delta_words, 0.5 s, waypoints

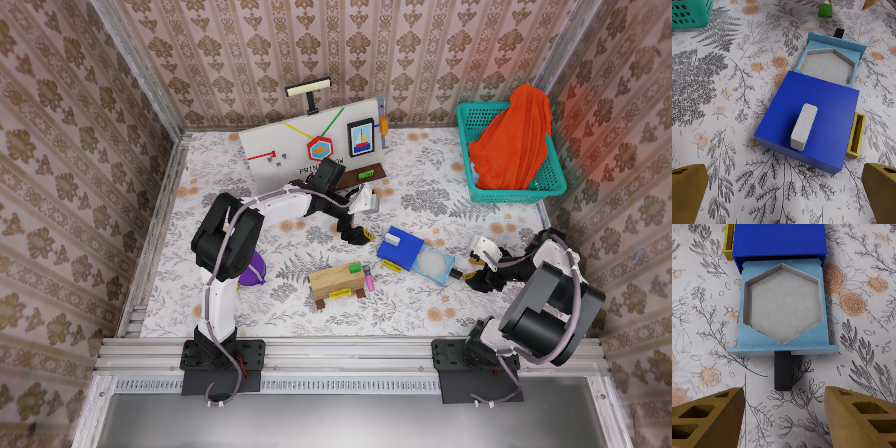R 318 881 363, -58 75 32, 49 1 87, 45. L 75 852 488, 82 56 -10, -11 0 -99, 88. Camera 949, -2 87 49, 100 3 0

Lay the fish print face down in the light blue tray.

R up 2 near 1 tipaway 1 open 1 L left 26 up 14 away 56 tipaway 7 ccw 29 tipright 2 open 1
